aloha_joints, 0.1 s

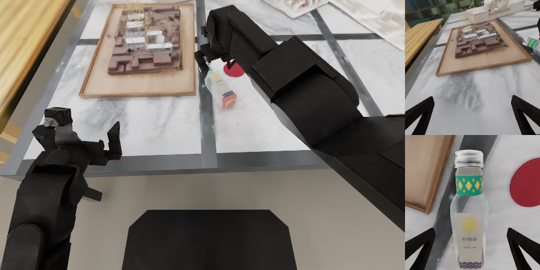R joints -57 -5 37 -39 -28 0 87, 711 -25 82, 6 3 -100, 44 -90 0, 94. L joints -22 -13 7 131 5 -1 -38, 439 273 167, 95 5 -31, -1 -98 -18, 100. Torso joints 200. Base. Camera 219 26 516, 48 0 -88, 0 -100 0
[-0.390, -0.230, 0.130, 2.282, 0.093, -0.011, -0.655, 1.00, -0.997, -0.083, 0.650, -0.675, -0.488, 0.002, 1.514, 0.94, 0.200, 0.000, 0.000, 0.000]

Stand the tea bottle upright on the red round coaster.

[-0.390, -0.230, 0.130, 2.282, 0.093, -0.011, -0.655, 0.99, -0.981, -0.087, 0.701, -0.632, -0.544, -0.001, 1.454, 0.89, 0.200, 0.000, 0.000, 0.000]
